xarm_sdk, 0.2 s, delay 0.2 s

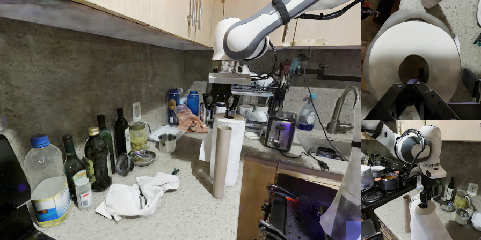R 440 -94 277, 0 0 -100, 89 46 0, 55. Camera 221 561 486, 49 -81 -32, -85 -53 2
arm.set_servo_cartesian([440.3, -93.7, 276.6, 180.0, 0.1, 117.4])
arm.set_gripper_position(538)

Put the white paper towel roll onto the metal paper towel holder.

arm.set_servo_cartesian([436.7, -95.8, 270.5, 180.0, 0.1, 115.5])
arm.set_gripper_position(109)
